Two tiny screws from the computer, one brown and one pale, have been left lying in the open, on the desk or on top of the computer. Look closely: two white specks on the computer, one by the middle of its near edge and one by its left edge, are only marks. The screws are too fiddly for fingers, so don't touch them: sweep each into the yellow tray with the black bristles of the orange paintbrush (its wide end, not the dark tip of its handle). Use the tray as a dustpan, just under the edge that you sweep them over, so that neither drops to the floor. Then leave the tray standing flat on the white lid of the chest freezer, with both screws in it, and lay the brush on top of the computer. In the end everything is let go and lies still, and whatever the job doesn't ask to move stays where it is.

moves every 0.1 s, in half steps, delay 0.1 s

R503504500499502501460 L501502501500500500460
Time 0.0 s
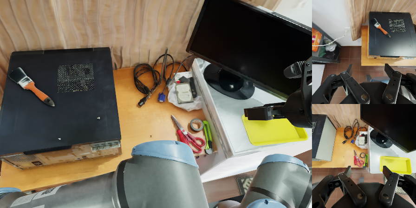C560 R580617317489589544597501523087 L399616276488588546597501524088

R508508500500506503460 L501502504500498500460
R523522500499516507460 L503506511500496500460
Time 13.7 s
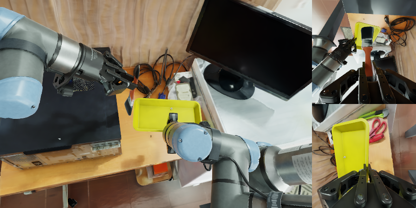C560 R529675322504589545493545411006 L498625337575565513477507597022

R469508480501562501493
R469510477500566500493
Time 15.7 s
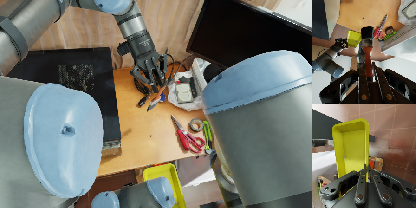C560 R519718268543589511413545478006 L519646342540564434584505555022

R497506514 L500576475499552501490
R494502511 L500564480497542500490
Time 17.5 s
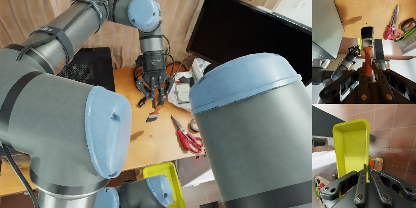C560 R519719270543589510413545478006 L519660338517564425596505526022

L496566513
L496578510
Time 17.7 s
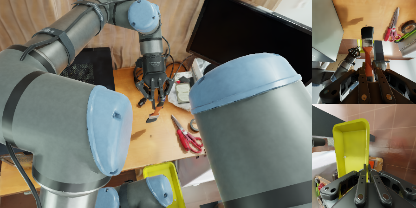C560 R519719270543589510413545478006 L519665339517564425596505527022

L499574504501500501490
L503554486
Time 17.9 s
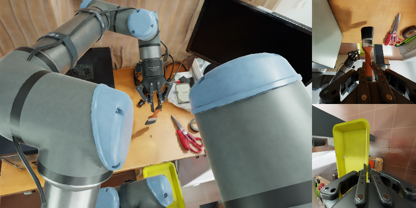C560 R519719270543589510413545478006 L519672339517564425596505527022

L506538472
L512516449
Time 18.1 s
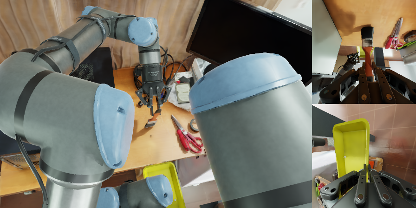C560 R519719270543589510413545478006 L520677337517564425596506526022

L515502441
L516496428
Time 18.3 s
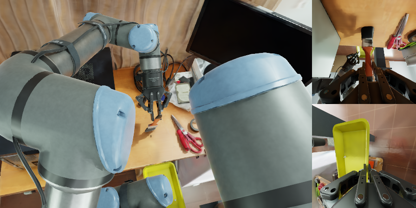C560 R519719270543589510413545478006 L521678332517564425596506526022

L518496427
L518494424
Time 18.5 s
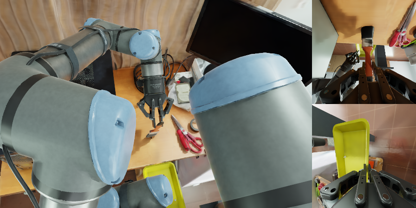C560 R519719270543589510413545478006 L522678325517564425596506526022

L519494425
L518494424
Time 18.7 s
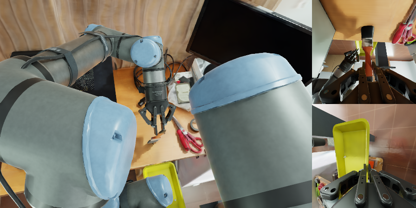C560 R519719270543589510413545478006 L524678318517564425596506526022

L519496425
L519494425
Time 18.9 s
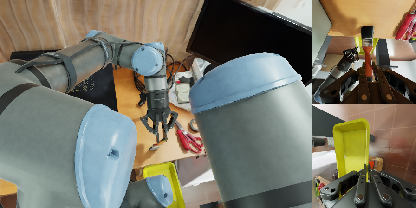C560 R519719270543589510413545478006 L526678311517564425596506526022

L519494425
L518488429
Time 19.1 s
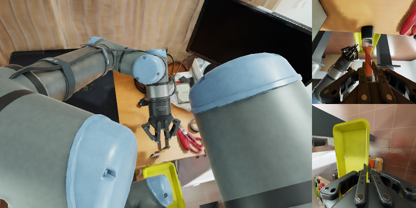C560 R519719270543589510413545478006 L527678304517564425596506526022

L515484435
L513470453
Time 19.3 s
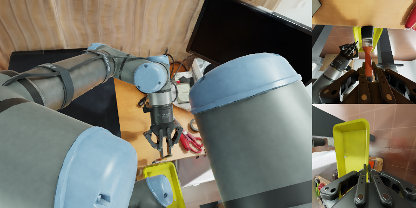C560 R519719270543589510413545478006 L529677298517564425596506526022

L507458468
L504460484
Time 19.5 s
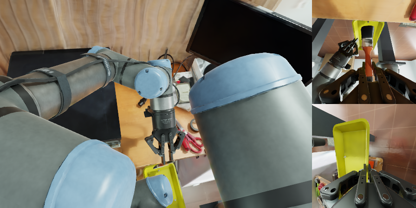C560 R519719270543589510413545478006 L530674295517564425596506526022

L501470493
L501486499
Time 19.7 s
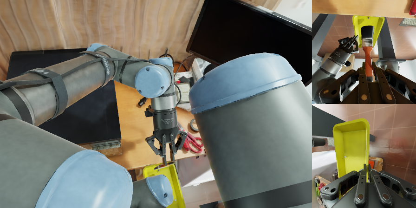C560 R519719270543589510413545478006 L530671293517564425596506526022

L501490501
L501494501
